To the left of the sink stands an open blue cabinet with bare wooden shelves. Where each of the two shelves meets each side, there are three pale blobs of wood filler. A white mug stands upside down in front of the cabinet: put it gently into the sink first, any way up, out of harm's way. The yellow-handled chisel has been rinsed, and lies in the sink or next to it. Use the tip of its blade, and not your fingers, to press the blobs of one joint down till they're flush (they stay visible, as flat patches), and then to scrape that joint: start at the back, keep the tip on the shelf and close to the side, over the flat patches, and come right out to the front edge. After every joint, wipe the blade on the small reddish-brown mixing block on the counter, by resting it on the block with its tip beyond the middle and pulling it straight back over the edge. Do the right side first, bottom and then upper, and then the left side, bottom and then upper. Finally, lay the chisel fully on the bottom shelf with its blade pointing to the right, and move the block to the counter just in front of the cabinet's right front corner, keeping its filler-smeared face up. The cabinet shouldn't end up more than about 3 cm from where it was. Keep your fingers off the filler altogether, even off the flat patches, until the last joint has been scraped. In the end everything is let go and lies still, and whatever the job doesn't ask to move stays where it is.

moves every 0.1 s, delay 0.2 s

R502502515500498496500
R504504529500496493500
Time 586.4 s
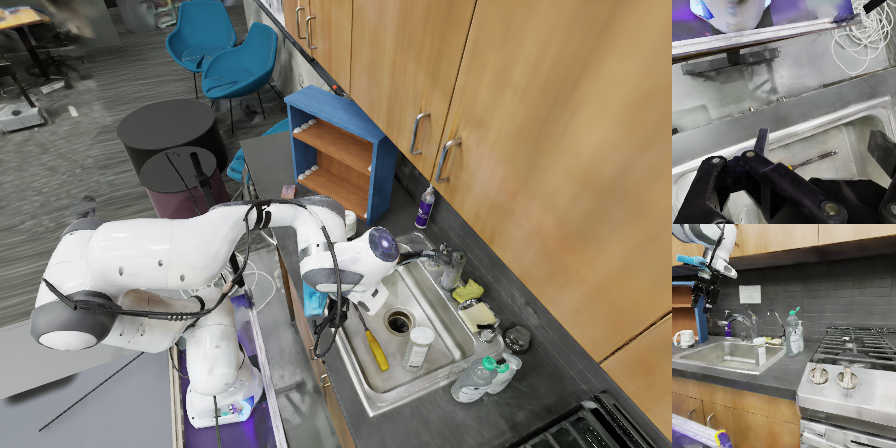C547 R496705369466592520491476597085e403623333

R504506543501495490500
R503506550501494489500
R503506551501495488500
R503505550501495487500
R501503534501498491500
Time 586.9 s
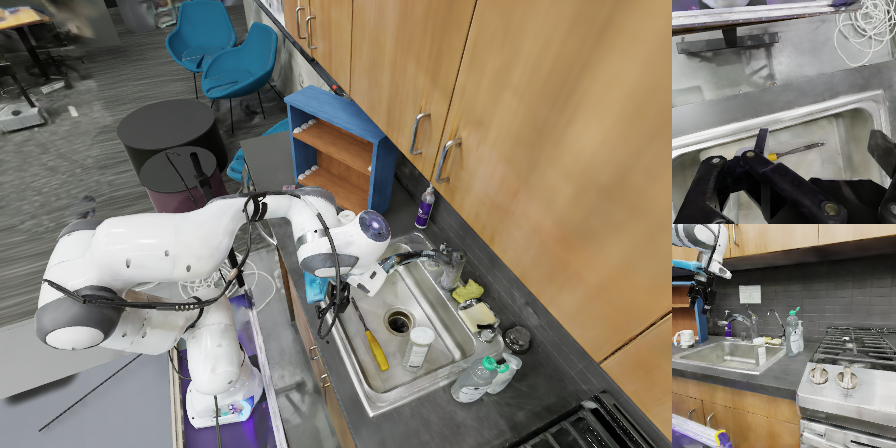C547 R498707381473595518482477596085e403623332

R501503534501498491500
R502503536502497490500
R503504543502496489500
R502505548501496488500
R503506550501496488500
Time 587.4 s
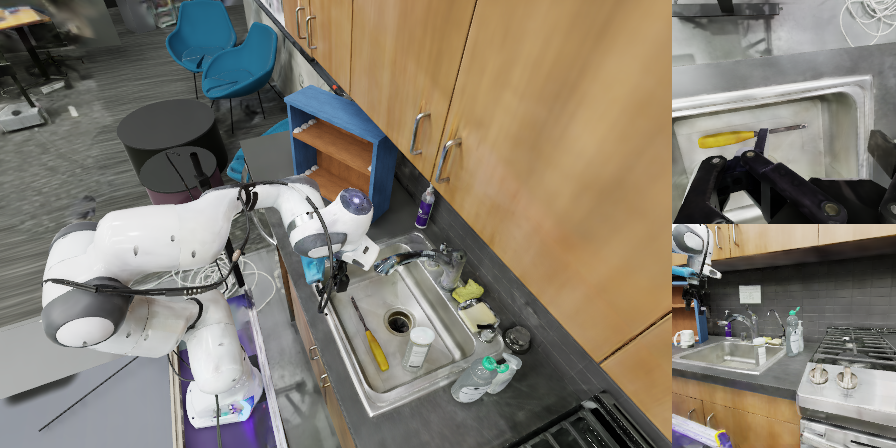C547 R500709396485597517473479594085e404623333

R504507550501495489500
R506508550501495489500
R507508550501495489500
R507508551502495490500
R507507551501495490500
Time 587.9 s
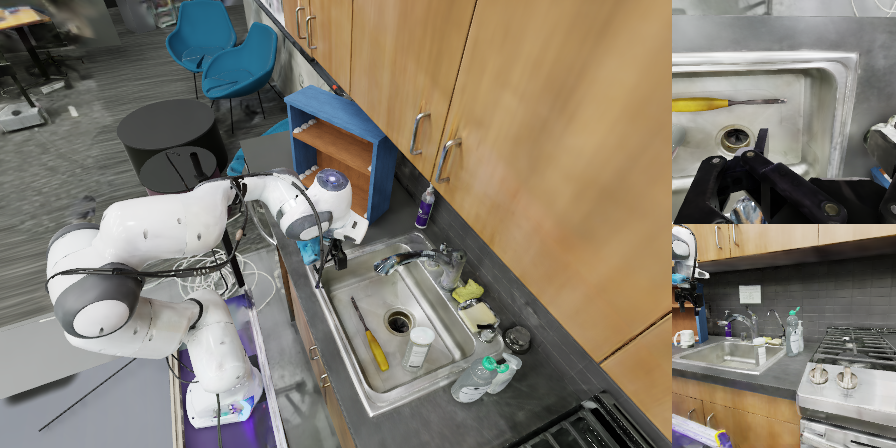C547 R501711414500598518462484591085e405622334

R507506552501495490500
R508504553501495489500
R508502538500497492500
R509502538500496492500
R510502541500496491500
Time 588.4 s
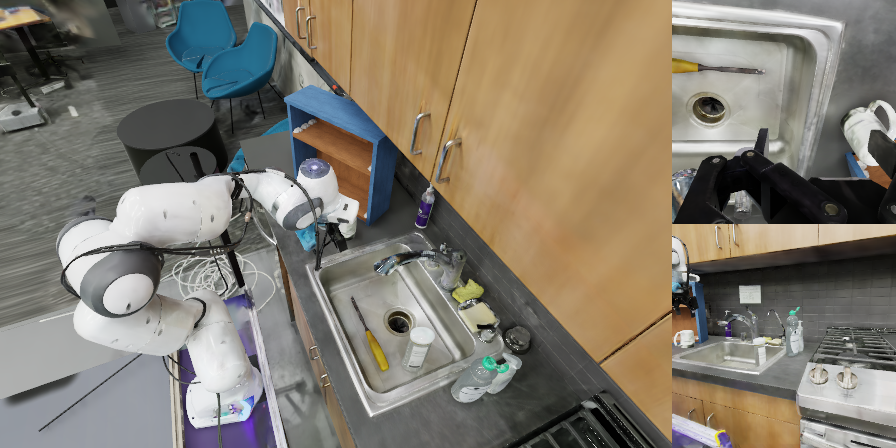C547 R503715433514597520453488587085e411620340

R511503548500495490500
R510505552500495489500
R511506553500495490500
R513507553500495490500
R512504539500497493500
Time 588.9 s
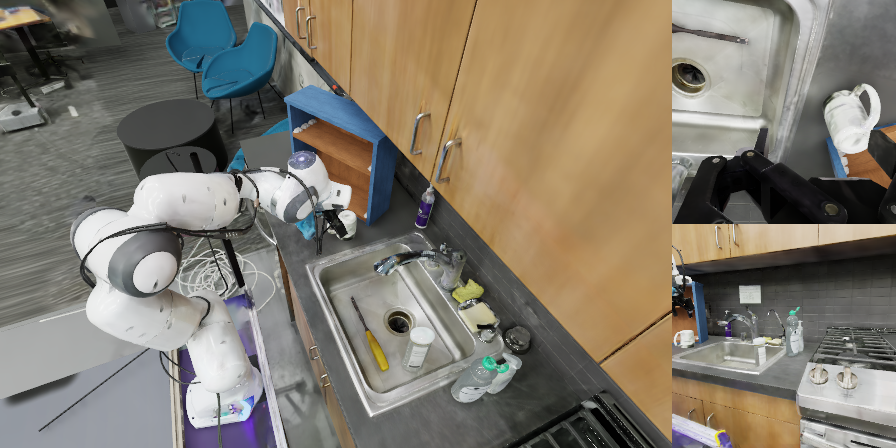C547 R504716448525594522445495584085e417619347

R511507539500498495500
R510509541500499496500
R509510544500499496500
R507509538
R507509534
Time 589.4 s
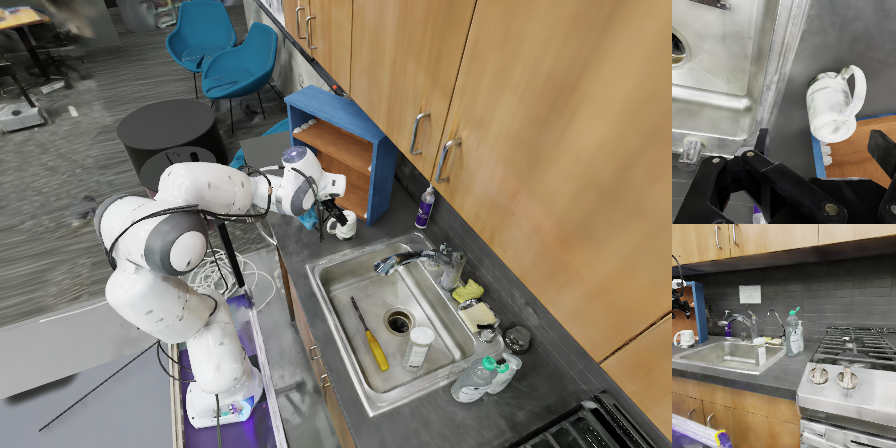C547 R505719461532592523442500581085e424618354

R507508530
R507507528
R506506525
R505505522
R505503518
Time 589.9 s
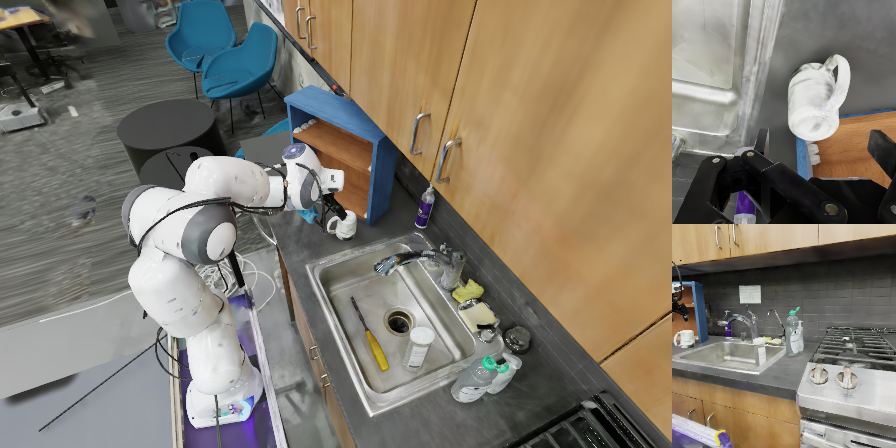C547 R505724471533592523441501581085e434619360

R505502516
R505501514
R505501513
R505502513
R505501510
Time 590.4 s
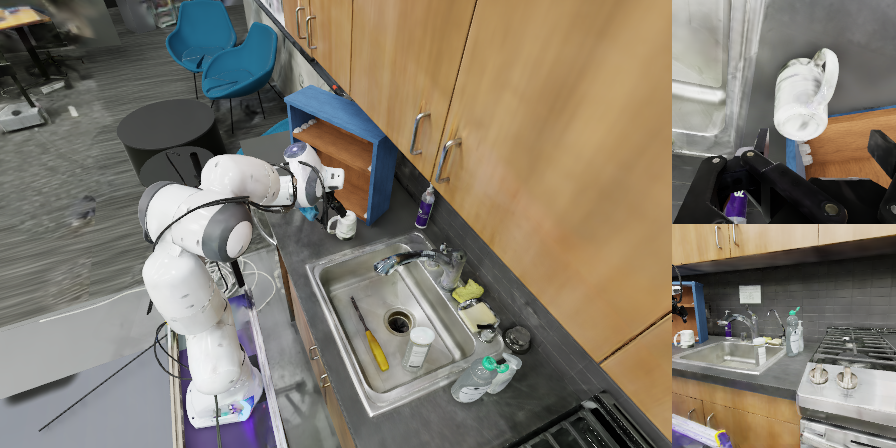C547 R505726476533591524441500581085e440620363

R505500507
R505498505
R504497503
R504497502
R503498500
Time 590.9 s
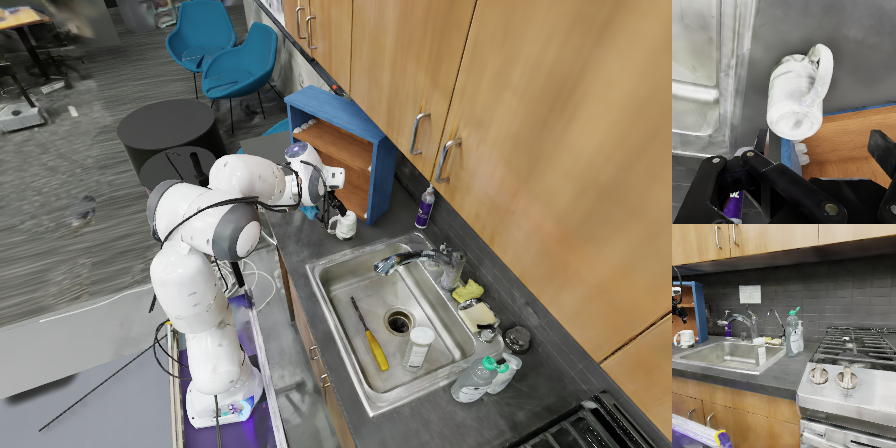C547 R505727478532591525441499581085e443621364

hold
hold
hold
hold
hold
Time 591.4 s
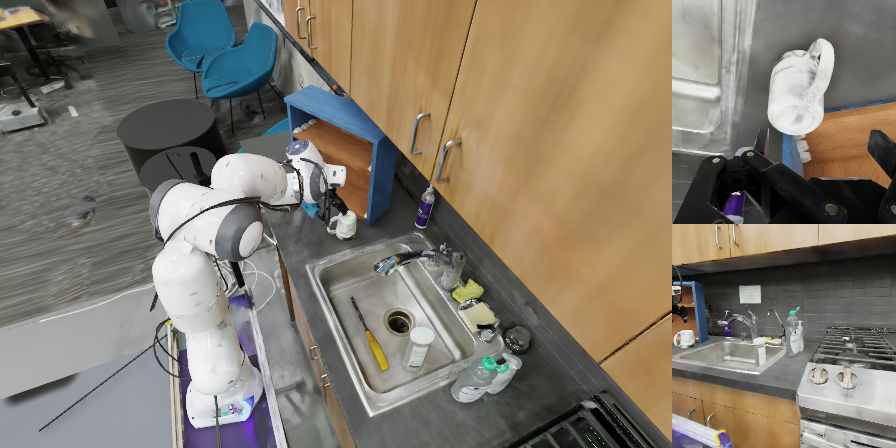C547 R506726479533591524442500581085e444621364

R504511498500501500500
R509522497500503500500
R513533498501503500500
R516540501501503501500
R516540507
R513537512503500502500
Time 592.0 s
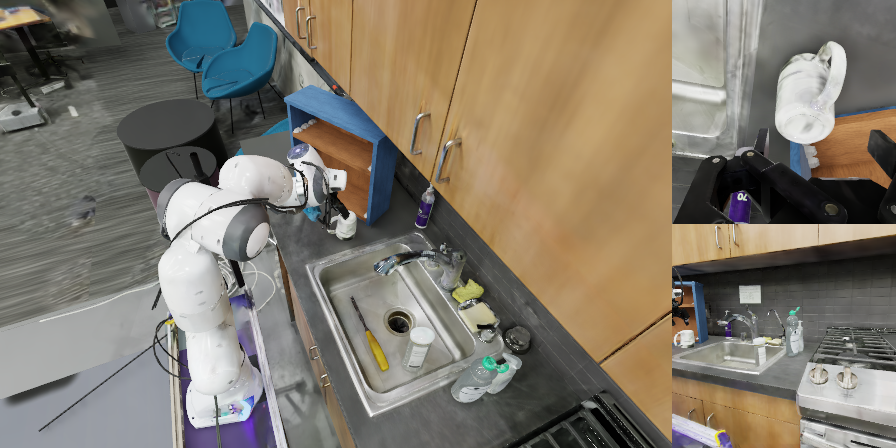C547 R509731477535591521444502583085e448622366

R509531515503499502500
R503521514503499502500
R501517514503498501500
R501513512503498500500
R501513511
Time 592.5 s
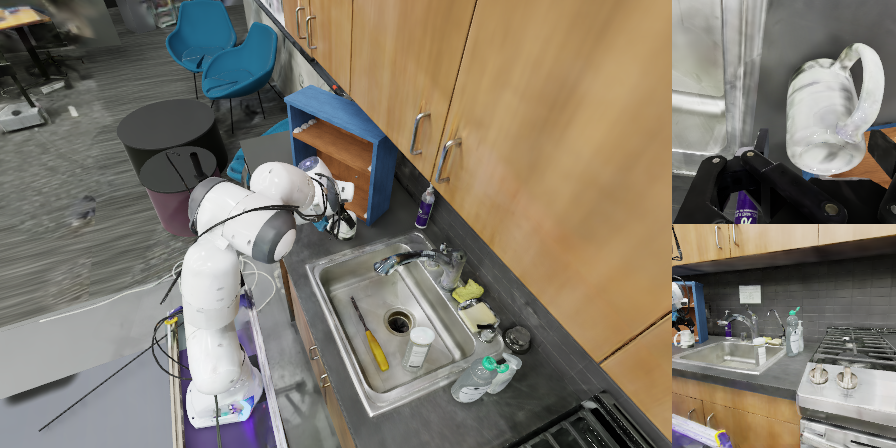C547 R514744478534592520446502584085e459627370

R500512510
R500512509
R500512509
R500512509
R499511509
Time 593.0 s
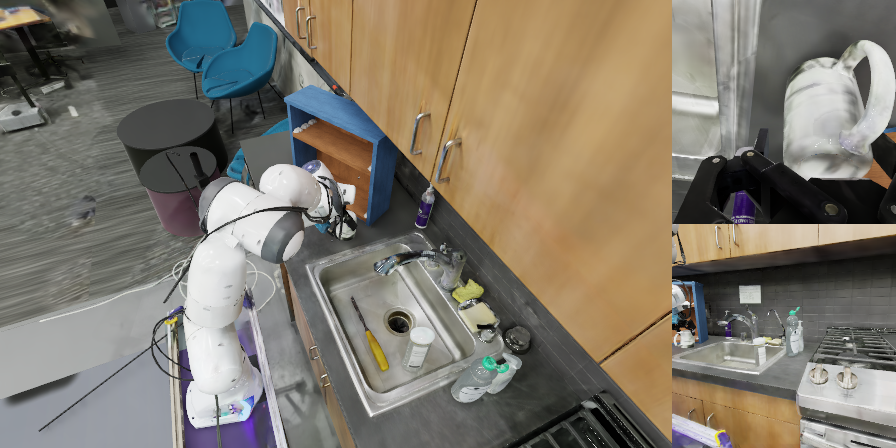C547 R516747480535591521446502584085e463629372

R497508508
R496505507
R496503506
R496502506
R496502506
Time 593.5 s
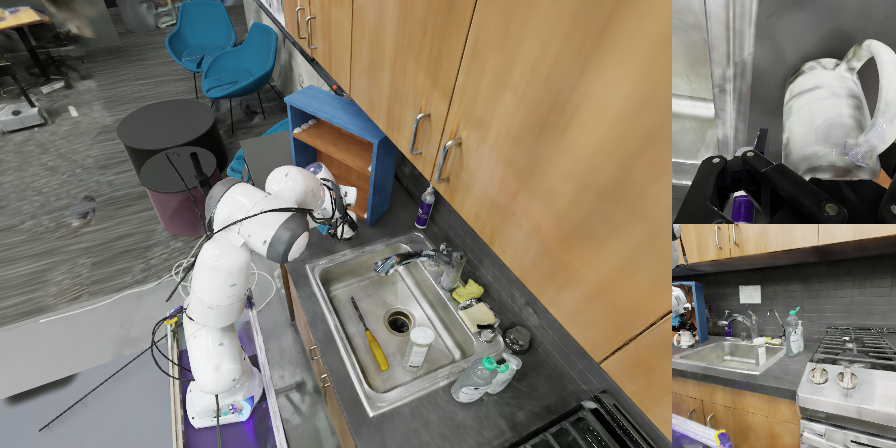C547 R517749480535592521446502584085e465630373

R496502504
R497501502
hold
hold
hold
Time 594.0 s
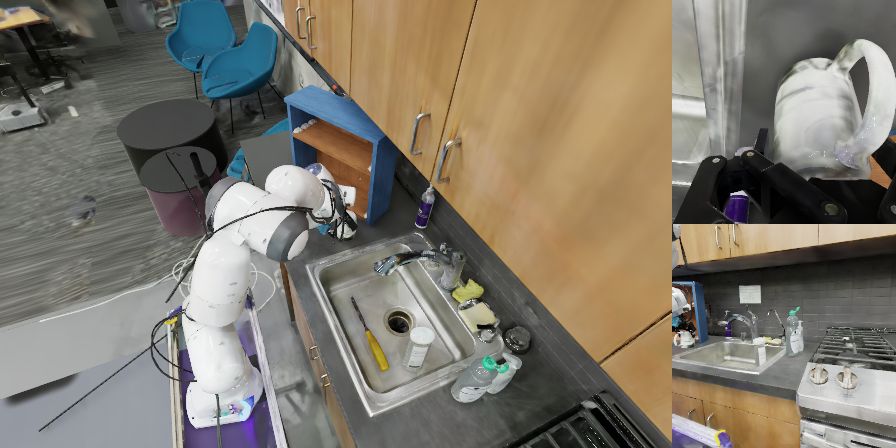C547 R516750482534591523444500583085e464631374

hold
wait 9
R500499499500500500460
R500499499500500500460
R500499499500500500460
R500499499500500500460
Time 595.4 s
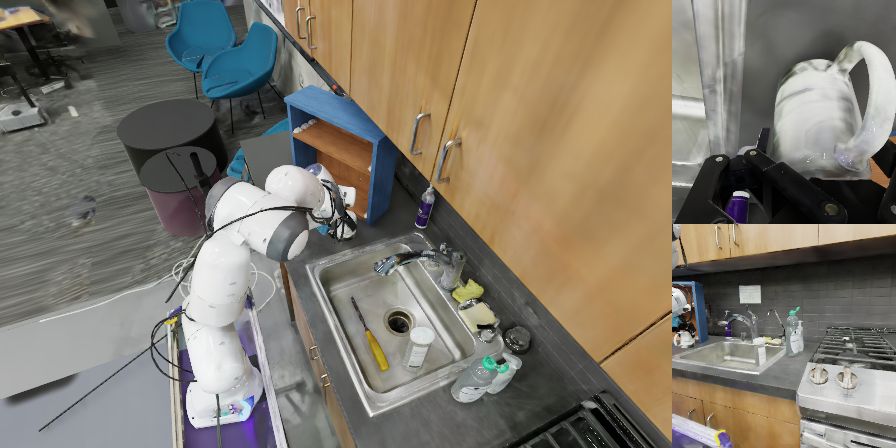C547 R516750482534591523444500583077e464631374

R500499499499500500460
R500499499499500500460
R500499499499500500460
hold
hold
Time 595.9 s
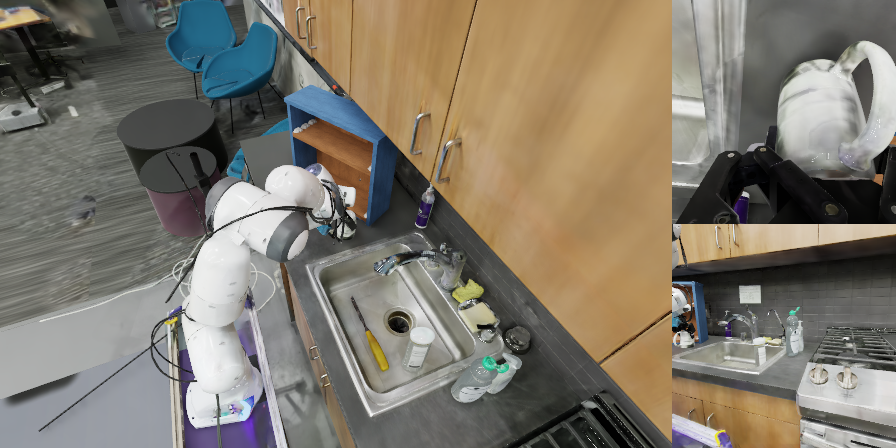C547 R516750482534591523444500583071e464630374

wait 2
R497481494499508500490
R493463489499516500490
R494455482500522499490
R497452477500526498490
R504465470500528497490
R510479466500529498490
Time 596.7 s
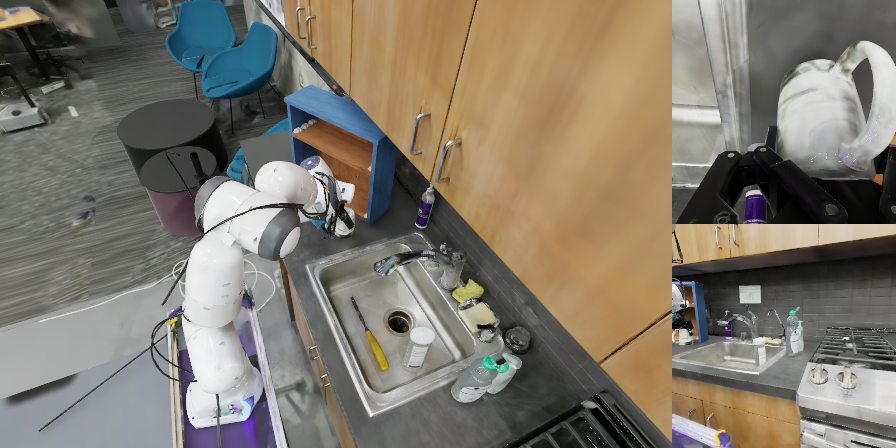C547 R514743479534592517457500590071e460628372

R513490466501529498490
R515495466501529499490
R517496467501529498490
R518495467501530498490
R518494468502530498490
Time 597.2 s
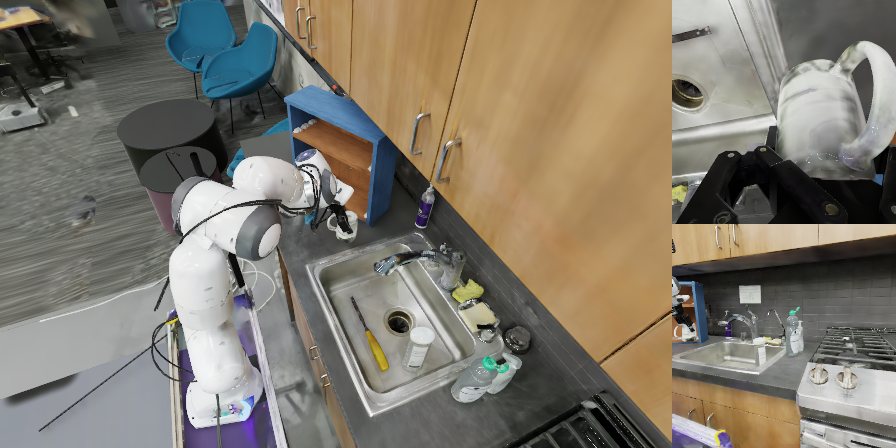C547 R517738466539592503490501599071e452624368

R517494469502529498490
R517494469502529498490
R517494469501529498490
R517494469501529498490
R518494471501529497490
